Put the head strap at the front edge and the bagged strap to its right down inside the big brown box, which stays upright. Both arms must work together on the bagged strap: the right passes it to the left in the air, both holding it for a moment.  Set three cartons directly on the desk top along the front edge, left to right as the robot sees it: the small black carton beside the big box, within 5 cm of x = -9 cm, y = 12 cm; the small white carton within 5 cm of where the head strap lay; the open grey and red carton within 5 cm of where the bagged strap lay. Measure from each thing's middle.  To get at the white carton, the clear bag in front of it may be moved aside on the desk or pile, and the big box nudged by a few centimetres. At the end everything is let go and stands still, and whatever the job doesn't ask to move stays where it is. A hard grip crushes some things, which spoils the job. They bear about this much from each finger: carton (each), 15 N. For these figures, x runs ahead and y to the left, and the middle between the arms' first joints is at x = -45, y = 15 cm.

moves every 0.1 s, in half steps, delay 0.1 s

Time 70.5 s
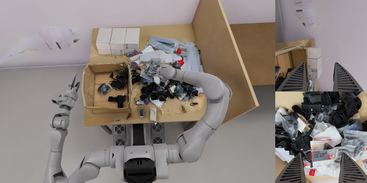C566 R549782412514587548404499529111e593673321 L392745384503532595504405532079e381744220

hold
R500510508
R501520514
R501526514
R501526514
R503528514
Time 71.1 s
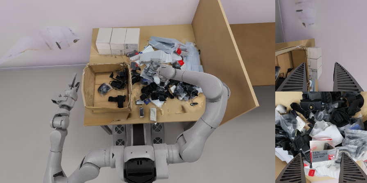C566 R550786415514587548404499529111e592675322 L392745384503532595504405532079e381744220

R503530516
R503532516
R503532514
R503528512
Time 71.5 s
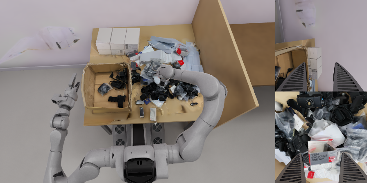C566 R550791418514587548404499529111e591678325 L392745384503532595504405532079e381744220

R503528512
R505530514
R505532514
R504528510
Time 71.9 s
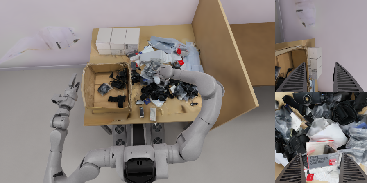C566 R551795421514587548404499529111e590681326 L392745384503532595504405532079e381744220

R502518504500498500495
R502510500500498500495
R502506500500500502495
R500504498500500502495
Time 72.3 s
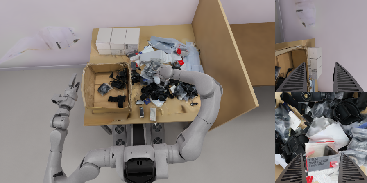C566 R551797422513586548404499528105e589682327 L392745384503532595504405532079e381744220

R502504498500500500495
R502504498500500500495
R500502500500500500495
R500502500500500500495
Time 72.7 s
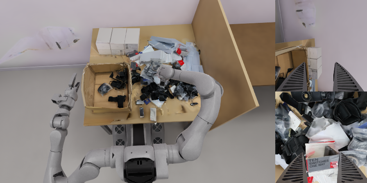C566 R551797422513587548404499528096e590682327 L392745384503532595504405532079e381744220

R500500500500500500495
R500500500500500500495
R500500500500500500495
R500500500500500500495
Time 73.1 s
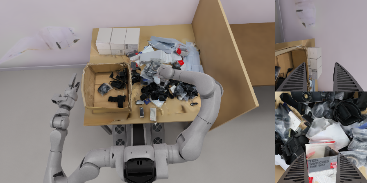C566 R551797422513587548404499528088e590682327 L392745384503532595504405532079e381744220

R500500500500500500495
R500500500500500500495
R500500500500500500495
R500500500500500500495
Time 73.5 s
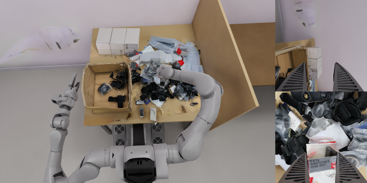C566 R551797422513587548404499528084e590682327 L392745384503532595504405532079e381744220

R500500500500500500495
R500500500500500500508
hold
R502490490
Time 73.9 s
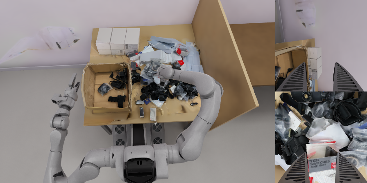C566 R551797422513587548404499528084e590682327 L392745384503532595504405532079e381744220

R503480480
R505464472
R507450470
R514442461500506500500
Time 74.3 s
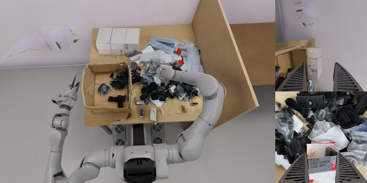C566 R552793416513587548404499527084e593678323 L392745384503532595504405532079e381744220

R518438453500508500500
R531430437502514500500
R541426424502522502500
R544422420502524502500
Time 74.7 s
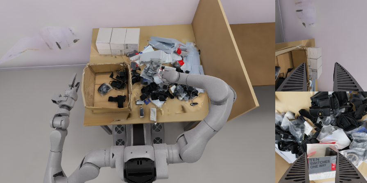C566 R558782403518587546407500537084e599671314 L392745384503532595504405532079e381744220

R544422420502524502500
R542422418504522500500
R542420418504522500500
R542420418502524502500e536482420
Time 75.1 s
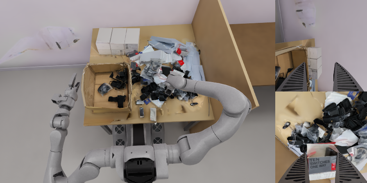C566 R567769385525587542414500551084e606665299 L392745384503532595504405532079e381744220

R542420420502524502500e532482417
R537430428504520502500
R533436437504516500500
R522450455504512500500e499470442
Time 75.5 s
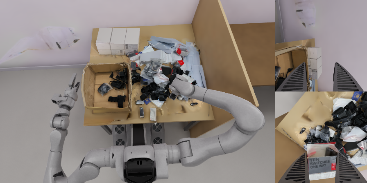C566 R576757370531587538422500563084e611661286 L392745384503532595504405532079e381744220

R513464471502510500500e488464455
R509476488
R504488498
R502496498
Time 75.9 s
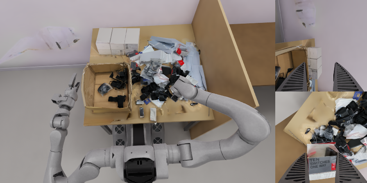C566 R577753366533587538425499566084e610658280 L392745384503532595504405532079e381744220

hold
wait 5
R492510498500500502500e498500502
R476536493498502506500e491494514
R457572484497504512500e480488533
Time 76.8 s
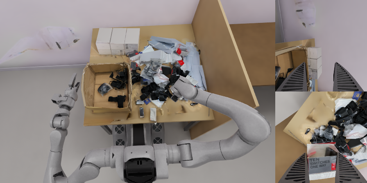C566 R575754366531587537426498567084e609657282 L392745384503532595504405532079e381744220

R449602472495506514500e470486551
R456620458496510510500e459486568
R472624449496510504500e450492582
R499622438496508498500e448500588
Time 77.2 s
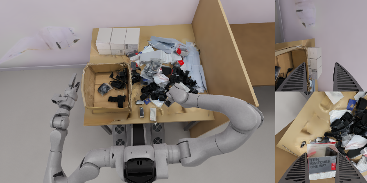C566 R566775359526590535431492572084e602655292 L392745384503532595504405532079e381744220

R521608435498506492500e446508586
R537586436501502486500e446516584
R543562444501498484500e453520572
R538542456499496486500e464520554
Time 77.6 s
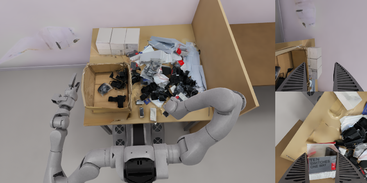C566 R572792348533588535432496574084e593656306 L392745384503532595504405532079e381744220

R525524471498496492500e478514533
R509510486e491508514
R502504496
hold
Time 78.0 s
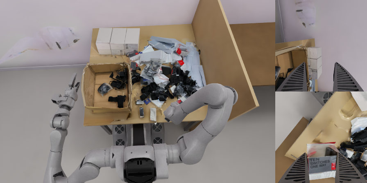C566 R575795345535587535431499572084e590658311 L392745384503532595504405532079e381744220

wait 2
R500512502
R500522504
R498530506
R496532508e480526537
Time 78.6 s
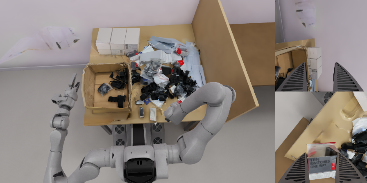C566 R575798345535587535431499572084e589661315 L392745384503532595504405532079e381744220

R498532506e476524535
R498530506
R498520504
R500522504
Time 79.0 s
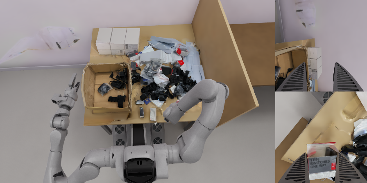C566 R575804346535587535431499572084e586666320 L392745384503532595504405532079e381744220

R498526506e479520525
R498530506e475522529
R498530508
R496528504
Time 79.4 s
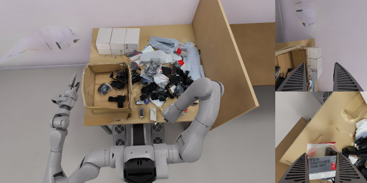C566 R575809348535587535431499572084e584669324 L392745384503532595504405532079e381744220

R498528504
R498528506e481524523
R498524504e477516519
R496514502500498500529
